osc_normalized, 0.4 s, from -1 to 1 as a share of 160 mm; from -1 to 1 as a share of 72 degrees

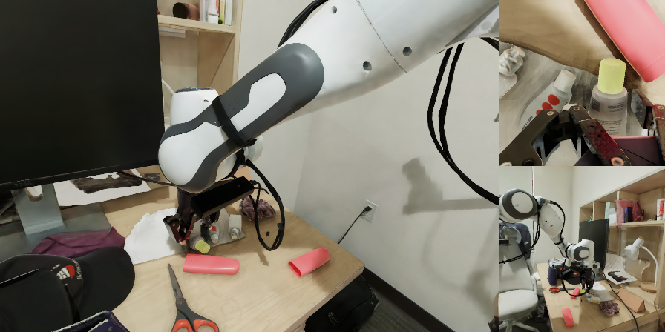R 689 134 18, -1 0 -100, -1 100 0, 50. Camera 314 406 440, 59 -68 -43, -73 -68 9

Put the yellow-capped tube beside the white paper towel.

[0.001, -0.002, 0.002, 0.002, -0.001, 0.000, -0.13]
